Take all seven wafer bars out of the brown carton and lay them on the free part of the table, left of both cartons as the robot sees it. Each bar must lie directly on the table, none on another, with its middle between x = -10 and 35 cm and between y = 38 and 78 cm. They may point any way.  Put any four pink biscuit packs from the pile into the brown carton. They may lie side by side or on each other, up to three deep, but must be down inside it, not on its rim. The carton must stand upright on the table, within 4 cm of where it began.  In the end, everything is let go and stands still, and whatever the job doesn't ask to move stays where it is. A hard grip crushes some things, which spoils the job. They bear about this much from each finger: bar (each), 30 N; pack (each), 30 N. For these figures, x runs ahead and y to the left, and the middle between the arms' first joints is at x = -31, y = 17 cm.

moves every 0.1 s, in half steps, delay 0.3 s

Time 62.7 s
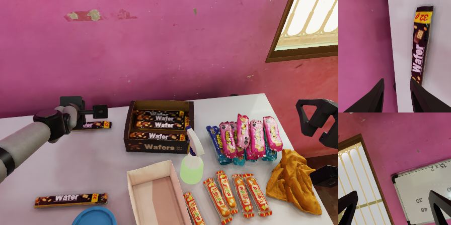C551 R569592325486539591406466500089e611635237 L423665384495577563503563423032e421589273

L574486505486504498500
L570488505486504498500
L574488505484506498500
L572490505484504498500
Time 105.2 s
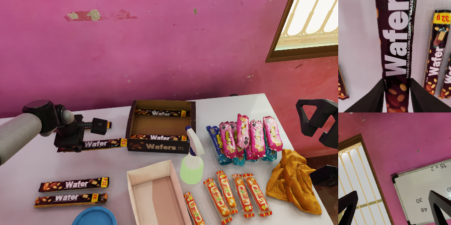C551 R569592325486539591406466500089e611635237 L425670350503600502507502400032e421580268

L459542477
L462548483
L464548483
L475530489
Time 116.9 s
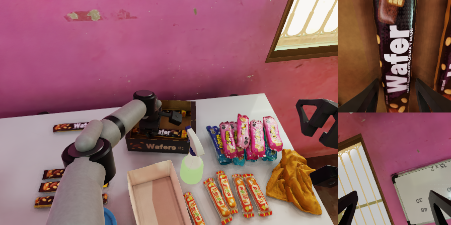C551 R569592325486539591406466500089e611635237 L481694381499600498488498401044e460605302

L504496502500502500493
L504496501500502500493
L502498500500500500493
L500498500500500500493
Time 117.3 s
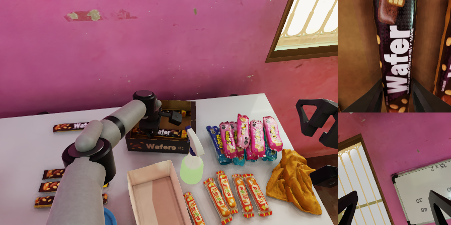C551 R569592325486539591406466500089e611635237 L481694381500600498488498401034e460605302

L500498500500500500495
L500498500500500500495
L500494500499500494507
L502490500498500488500
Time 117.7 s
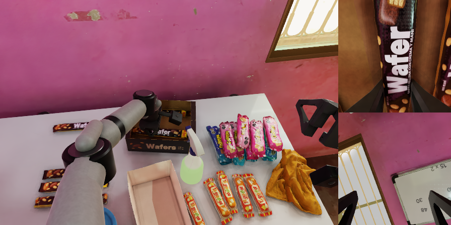C551 R569592325486539591406466500089e611635237 L481693381500600498488498401031e460605302

L504484501497500479500
L496484498497500477500
L495484495497500475500
L495486495495500475500
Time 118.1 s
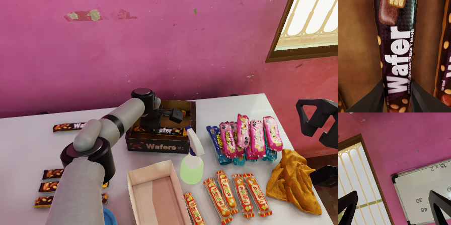C551 R569592325486539591406466500089e611635237 L483691382505600498487499401031e459604302

L495488495495500475500
L495490493495500475500
L487490494493498473500
L484488496494498471500
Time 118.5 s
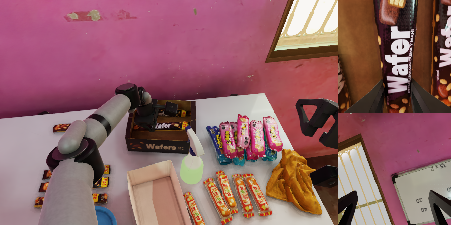C551 R569592325486539591406466500089e611635237 L483687383522598497487500401031e454604301

L488496497496498483500
L493506495497498496500
L499506496
L501504496
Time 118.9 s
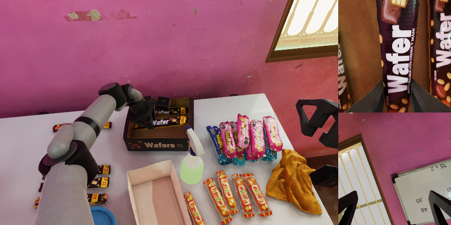C551 R569592325486539591406466500089e611635237 L482683383539592494487500401031e451605300

L501504496
L501504496
L501504496
hold
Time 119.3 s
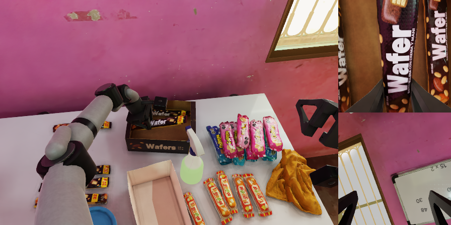C551 R569592325486539591406466500089e611635237 L480684382539592494487499401031e450606300

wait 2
L514482500
L530464502
L542438503507500509500
L541420507516498514500
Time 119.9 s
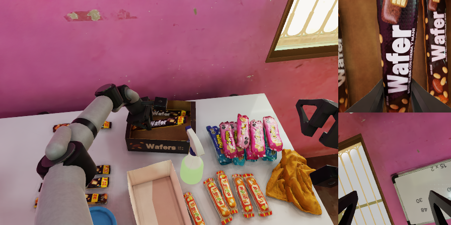C551 R569592325486539591406466500089e611635237 L481684382540591494488498401031e450605300

L531420510528496518500
L505430511534492520500
L479450505528490520500
L469460504522490517500
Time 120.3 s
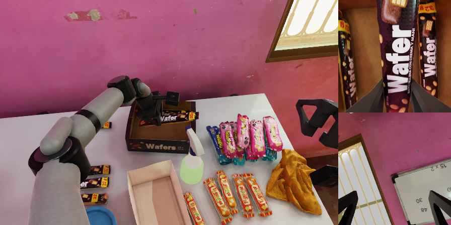C551 R569592325486539591406466500089e611635237 L490674381535594498488503401031e448599299

L455476502517492512500
L445488501511492509500
L432498499505492507500
L430500499505492507500
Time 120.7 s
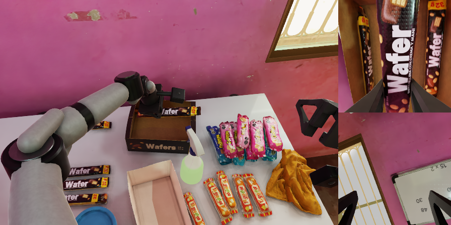C551 R569592325486539591406466500089e611635237 L488665382524596516492518402031e444590294

L434498500505494507500
L440498498505496507500
L440498498505498505500
L436498500507496505500
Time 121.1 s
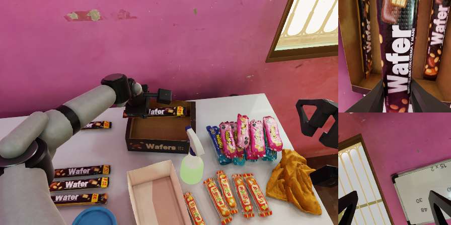C551 R569592325486539591406466500089e611635237 L476665381518596519498520402031e439588291

L434500500507496507500
L436502496505496507500
L440502496505496507500
L436502498505496507500
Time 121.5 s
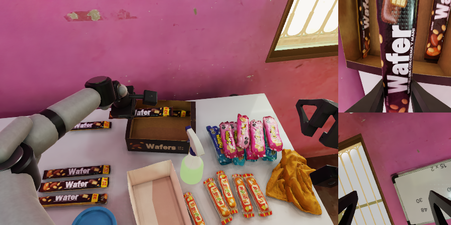C551 R569592325486539591406466500089e611635237 L463666381515596522500522403031e435587287

L434504498505496507500
L432502499505494507500
L426504499503492506500
L426506497503494506500
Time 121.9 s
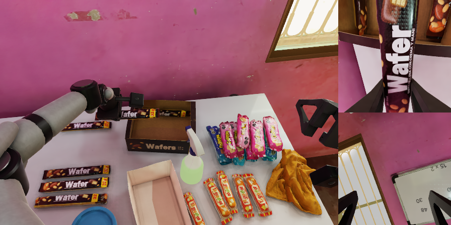C551 R569592325486539591406466500089e611635237 L453666380510596525502525403031e432586284

L430504497505494507500
L430504497505494507500
L430504497505494507500
L428506497503494506500
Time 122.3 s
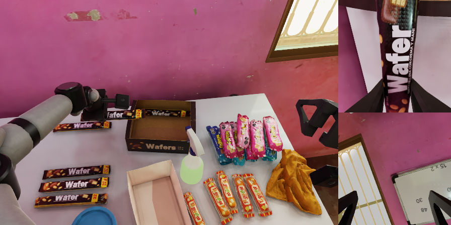C551 R569592325486539591406466500089e611635237 L440667379506596527505526404031e429586282

L430506497503494504500
L434510496503494504500
L440516498505496505500
L445520501505498505500
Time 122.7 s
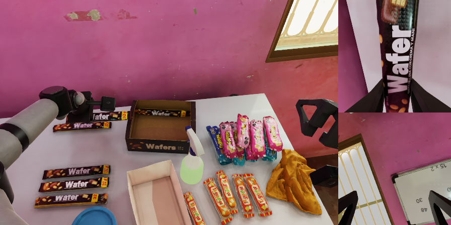C551 R569592325486539591406466500089e611635237 L428669378501596528508528404031e427587280

L452532500
L456540498502498502500
L462548499
L472550500
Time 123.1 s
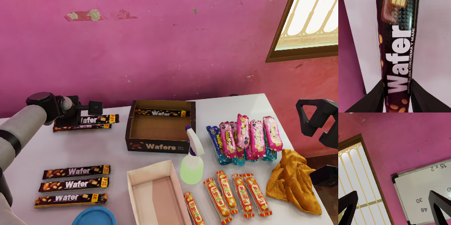C551 R569592325486539591406466500089e611635237 L417672378498596530509530405031e426590280

L491534505
L495530505
L493526507
L489526505
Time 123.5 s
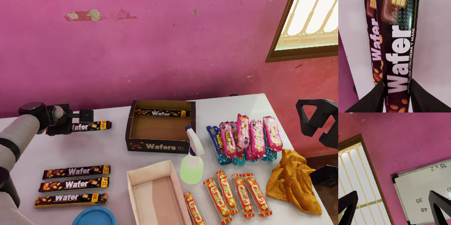C551 R569592325486539591406466500089e611635237 L408681376497596529511529405031e426595282

L492524501
L498520504
L501514506
L503514506
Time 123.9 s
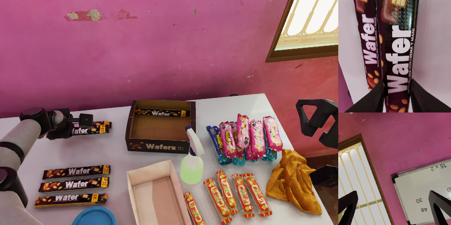C551 R569592325486539591406466500089e611635237 L407687376497596529511529405031e426599283

L503514506
L501512506
L501512504
L501506504
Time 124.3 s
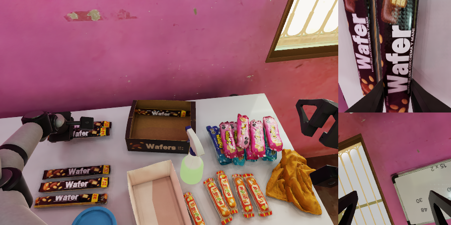C551 R569592325486539591406466500089e611635237 L406690376497596529511529405031e427601284

L499500504
L499496506
L499496506
L499496506
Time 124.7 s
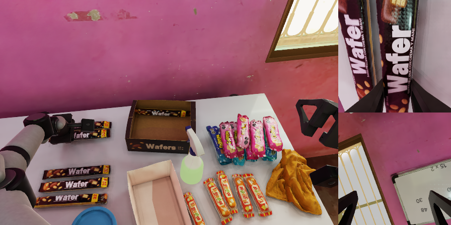C551 R569592325486539591406466500089e611635237 L407693376497596529511529405031e428603285

L501496506
L501498504
hold
hold
hold
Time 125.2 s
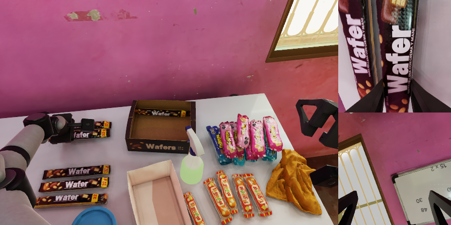C551 R569592325486539591406466500089e611635237 L407692377497595530510530405031e428603285

hold
L500498500500498500516
L500498500500498500516
L500498500500498500511
L498498498
